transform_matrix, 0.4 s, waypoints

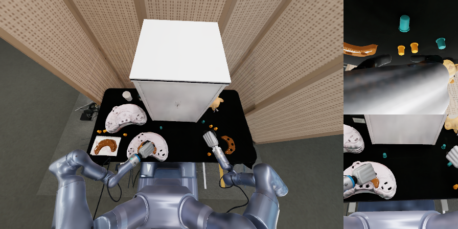R 379 -354 89, 41 -50 -77, 78 63 0, 35, tips 5 99 113, -7 129 139, -14 88 86, -30 82 72, -47 87 67. L 288 156 59, 22 29 -93, 60 -79 -11, 41, tips -14 103 119, -5 136 141, 8 84 88, 24 83 75, 41 91 65. Camera 222 -24 901, 37 -1 -93, 0 -100 2
right matrix: -0.481 0.777 0.406 0.379 0.598 0.629 -0.497 -0.354 -0.641 0.003 -0.767 0.089; gripper: 0.035; thumb: 0.005 0.099 0.113; index: -0.007 0.129 0.139; middle: -0.014 0.088 0.086; ring: -0.030 0.082 0.072; little: -0.047 0.087 0.067
left matrix: 0.768 0.600 0.221 0.288 0.535 -0.793 0.292 0.156 0.351 -0.106 -0.930 0.059; gripper: 0.041; thumb: -0.014 0.103 0.119; index: -0.005 0.136 0.141; middle: 0.008 0.084 0.088; ring: 0.024 0.083 0.075; little: 0.041 0.091 0.065

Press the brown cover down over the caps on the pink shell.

right matrix: -0.482 0.777 0.406 0.379 0.598 0.630 -0.496 -0.354 -0.641 0.003 -0.767 0.089; gripper: 0.034
left matrix: 0.772 0.600 0.211 0.281 0.537 -0.793 0.289 0.155 0.340 -0.110 -0.934 0.070; gripper: 0.058; thumb: -0.014 0.101 0.122; index: -0.006 0.141 0.141
